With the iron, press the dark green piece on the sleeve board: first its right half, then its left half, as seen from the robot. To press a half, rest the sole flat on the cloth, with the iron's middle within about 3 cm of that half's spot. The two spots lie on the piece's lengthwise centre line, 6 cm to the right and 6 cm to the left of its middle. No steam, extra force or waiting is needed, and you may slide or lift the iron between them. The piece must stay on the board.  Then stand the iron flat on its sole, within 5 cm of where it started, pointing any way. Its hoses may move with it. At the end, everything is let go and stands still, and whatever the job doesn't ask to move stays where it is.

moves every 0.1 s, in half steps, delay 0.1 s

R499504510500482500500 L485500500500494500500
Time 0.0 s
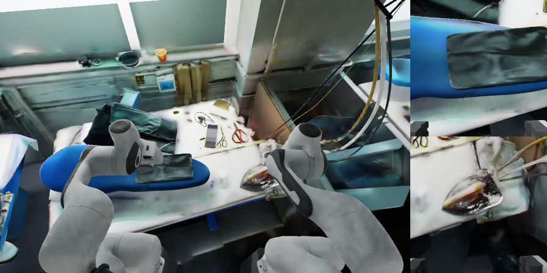C556 R583722359499600503600501499078e583640241 L431722361501600502600499500079e430640244

R497508518500464500500 L471500501500490500500
R497520536500448500500 L455500499500486500500
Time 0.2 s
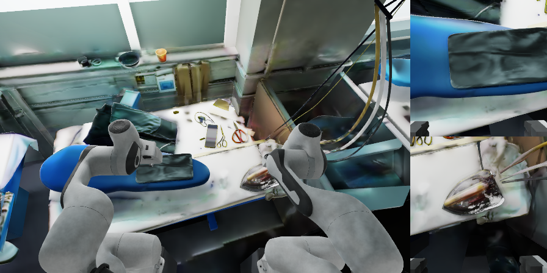C556 R583723360499600503600501508078e584640243 L430722361501600502600499503079e430640244

R498526547500440498500 L451500498500486500500
R496538563499430498492 L444500494500482500500
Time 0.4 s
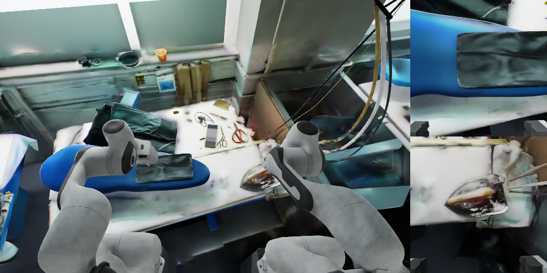C556 R582725364498600503596501528078e586638248 L425722361501600502600499508079e431640244

R496544571499422498492 L440500493500480500500
R496556573498418500500 L439500489500480502500
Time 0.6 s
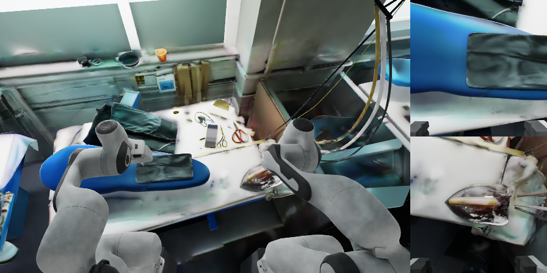C556 R581729370499600502584500554068e587635257 L419722361501600502599499516079e432640244

R497562569500416500500 L439500487500480502500
R496572557500414500494 L438498484500478500500
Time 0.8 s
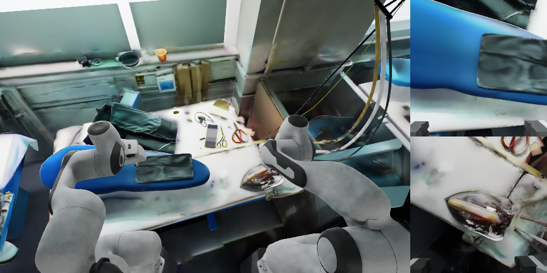C556 R581735377499600501564500577069e588633268 L413722359500600502597499523079e433640244

R496578548500414500494 L435500481500478500500
R499584529500416500495 L439498478500480500500
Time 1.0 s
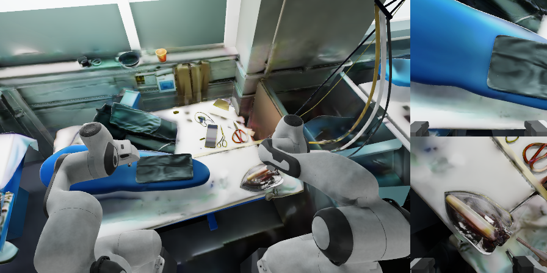C556 R580742383499600501535500594062e587633279 L406722358500600502595499531079e435640244

R500582516500420500500 L444500477500482502500
R501570504500428500500 L450498479500482500500
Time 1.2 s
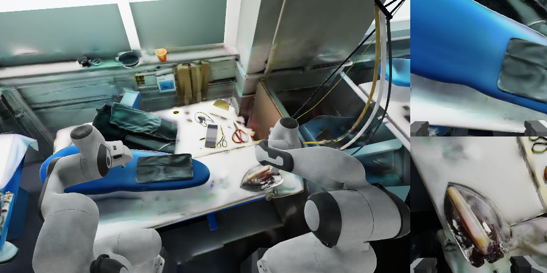C556 R580751385499600500505500600061e585634287 L400722356500600502592499538079e436641243

R500560502500436500500 L452500477500482500500
R501542502500448500496 L462500480500486500500
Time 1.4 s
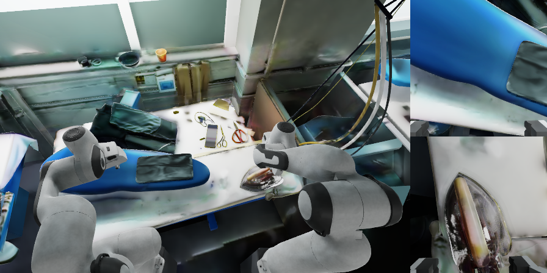C556 R580758385500600499479501598060e583635293 L395722353500600503590499544079e437641243

R501530502500456500500 L466500481500488502500
R501514502502476500500 L484500492500494502500
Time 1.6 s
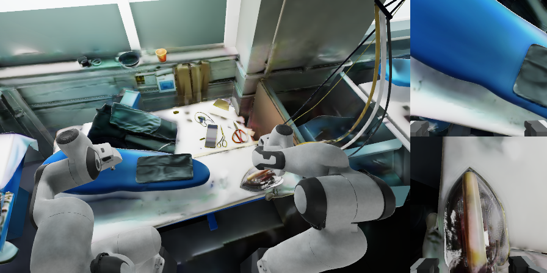C556 R580762385500600499461501592055e582635296 L391722351500600503587499549079e438641243

R500504502502494500505 L495500497
hold
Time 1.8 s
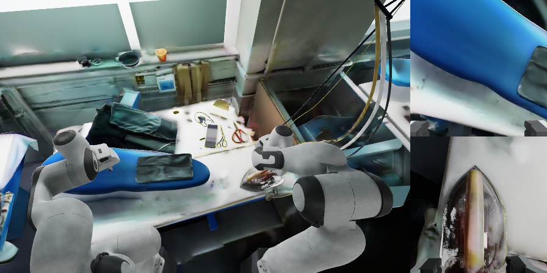C556 R580763385500600500455500589054e582636297 L389722351499600502586499550079e438641243

hold
hold
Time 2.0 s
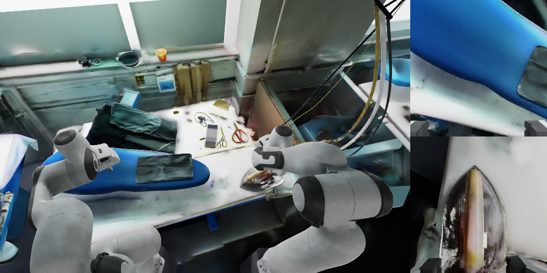C556 R580764385500600500455500589054e582636297 L390722351499600502587499550079e438641243

R500516498
R502534499
R502560500
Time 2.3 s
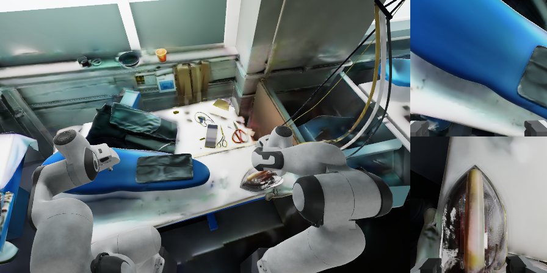C556 R580765385500600500455500589054e581636299 L390722351499600502586499550079e438641243

R501574504500498502500
R499562504
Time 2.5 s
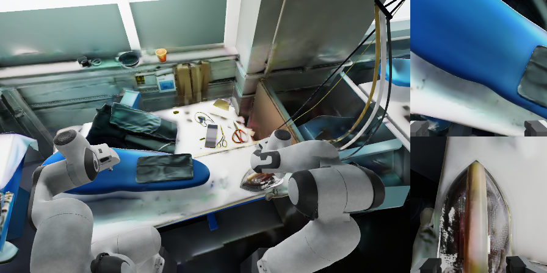C556 R581772385500600500455500589054e580638304 L390722351499600502586500550079e438641243

R501546504
R500524502500500500492
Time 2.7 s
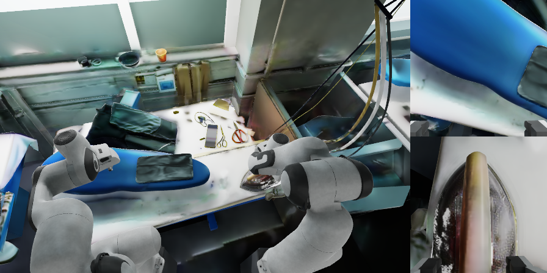C556 R581778385500600499454500589054e578640310 L390722351499600502586500550079e438641243

R500522502500500500492
R500512502500500500460
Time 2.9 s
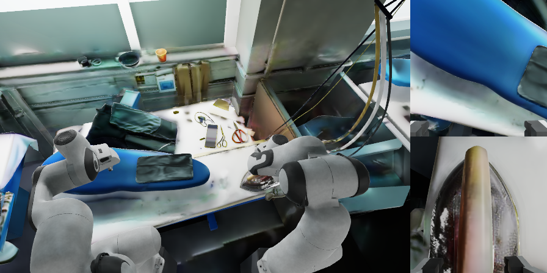C556 R581780385500600499454501589045e577641312 L390722351499600502586500550079e438641243

R500506502500500500460
R500500502500500500468
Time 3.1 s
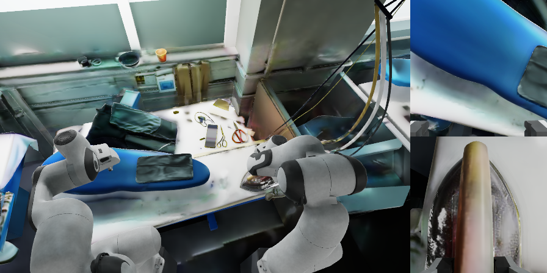C556 R581781385500600499454501589030e577642313 L390722351499600502586500550079e438641243

R500500500500500500471
R500500500500500500471
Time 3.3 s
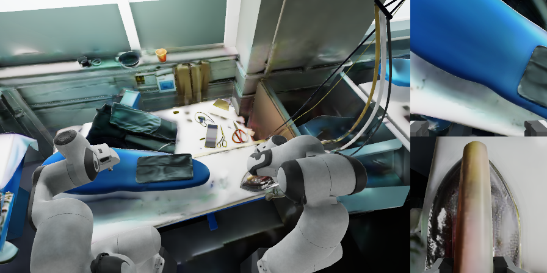C556 R581781385500600499454501589029e577642313 L390722351499600502586500550079e438641243

R500500500500500500471
R500478500
R500456502
R500438502
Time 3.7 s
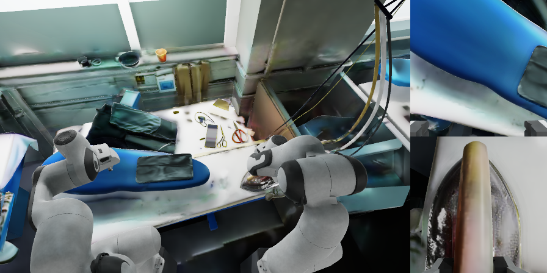C556 R581780385501600499454501589029e577641311 L390722351499600502586500550079e438641243

R500434506
R501462502
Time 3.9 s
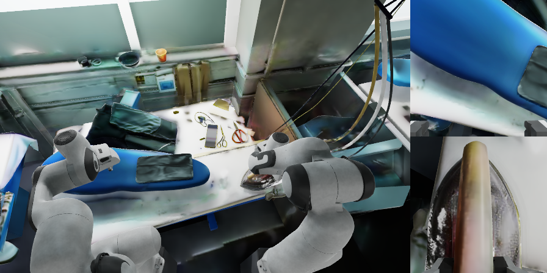C556 R580775385500600499454501589029e579639307 L390722351499600502586500550079e438641243

R501486502
R501494504
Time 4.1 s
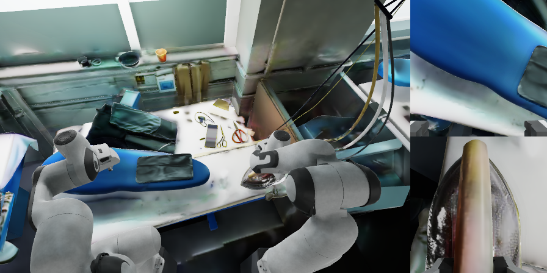C556 R581772384500600498454502589029e580638305 L390722351499600502586500550079e438641243

R500490508
R500486508
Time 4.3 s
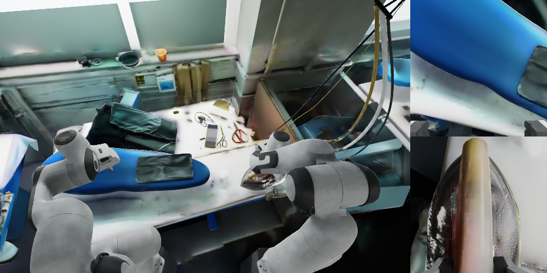C556 R581773384501600498454502589029e579638305 L390722351499600502586500550079e438641243

R500486508
R501490504
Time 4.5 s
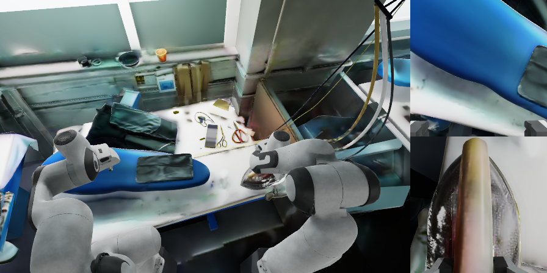C556 R581772385500600499454501589029e579638305 L390722351499600502586500550079e438641243

hold
hold
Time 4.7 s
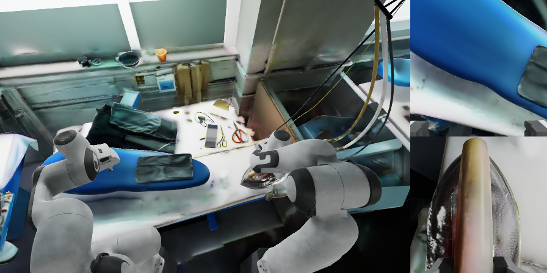C556 R581771385500600499454501589029e580638304 L390722351499600502586500550079e438641243

hold
hold
R500478502
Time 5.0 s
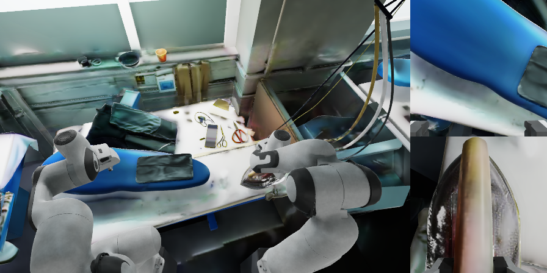C556 R581771385500600499454501589029e580638304 L390722351499600502586500550079e438641243

R498458501
R488414499
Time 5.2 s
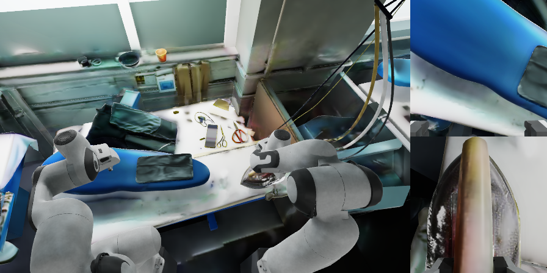C556 R581769385500600500454501589029e580637302 L390722351499600502586500550079e438641243

R478388498
R443380498500504502490
